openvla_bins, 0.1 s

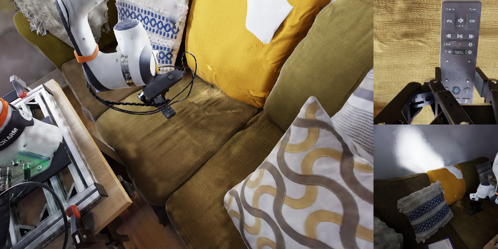R -118 -99 781, 12 49 86, -77 60 -23, 45. Camera 893, -13 -47 -87

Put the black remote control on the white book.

124 125 130 128 128 129 15
